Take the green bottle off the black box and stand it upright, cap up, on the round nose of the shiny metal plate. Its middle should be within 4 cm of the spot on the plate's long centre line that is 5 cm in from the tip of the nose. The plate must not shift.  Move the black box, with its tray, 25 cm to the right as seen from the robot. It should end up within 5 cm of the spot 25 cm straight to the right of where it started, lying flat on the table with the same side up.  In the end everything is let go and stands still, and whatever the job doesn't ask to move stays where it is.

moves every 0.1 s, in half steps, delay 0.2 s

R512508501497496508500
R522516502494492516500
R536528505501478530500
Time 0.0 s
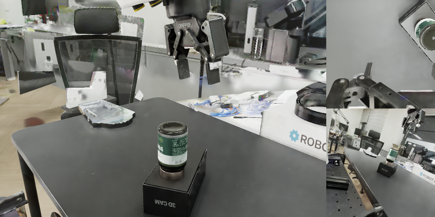C521 R513540383516598494453513588088e411436320

R548536507508466543500
R553546509527456549500
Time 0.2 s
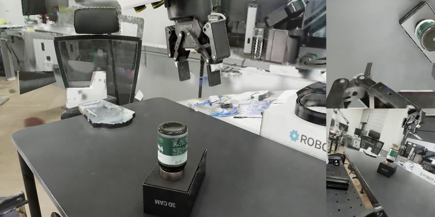C521 R514541383513599493450512586088e414436321

R555552511542450548500
R549556513556450540500
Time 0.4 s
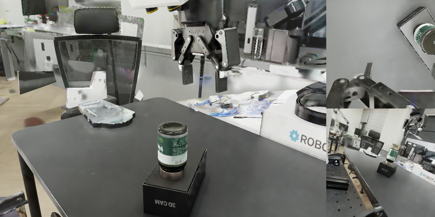C521 R516544383502600499441502581088e420436324

R543556514565450532500
R533552515572454523500
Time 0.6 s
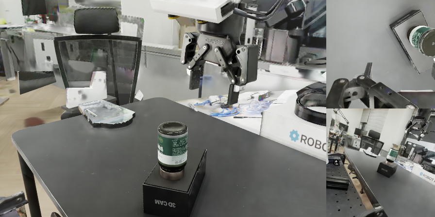C521 R520549383490599511433485572088e428436326

R527550513577456517500
R523546510579458510500
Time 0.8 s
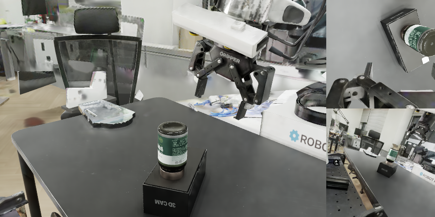C521 R522554384480594527427468560088e434437328

R521544508582460506500
R519544508584462500500
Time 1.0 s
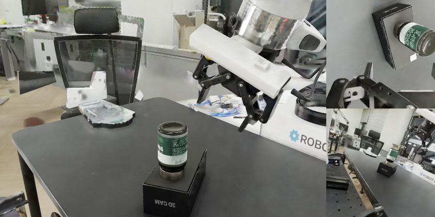C521 R522558384473587542423454545088e440438330

R519542508585464498500
R517542508585464494500
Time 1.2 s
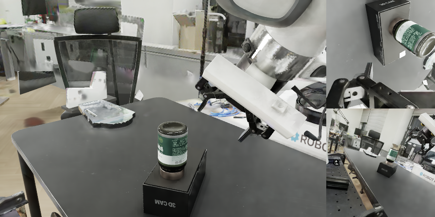C521 R522561384467576556421446527088e447441332

R518542506585464492500
R515540508586464488500
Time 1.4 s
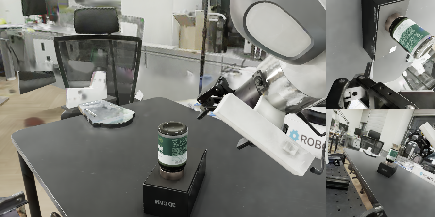C521 R522564384462563568419442508088e456445333

R513540509586464486500
R509538511586462484500
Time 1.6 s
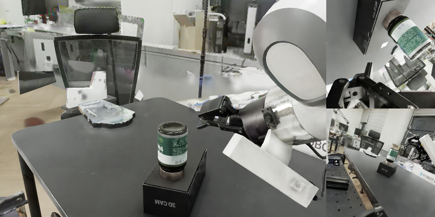C521 R521567384456549575418444489088e465450334

R507536513586462482500
R505532513584460480500
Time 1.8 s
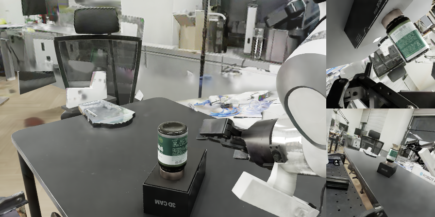C521 R520570384450535579418450471088e474457334

R505530511585460478500
R499528508581460478500
